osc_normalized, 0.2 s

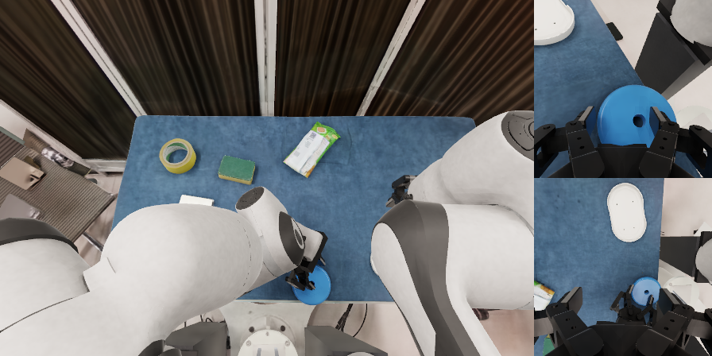R 322 -251 306, -2 -2 -100, -100 0 2, 85. L 254 -136 41, -38 -51 -77, -88 45 14, 60. Camera 194 -12 846, 38 2 -92, 3 -100 0

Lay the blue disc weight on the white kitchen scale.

[0.000, 0.000, 0.000, 0.000, 0.000, 0.000, -1.00, -0.002, 0.000, -0.016, 0.000, 0.000, 0.000, -0.40]
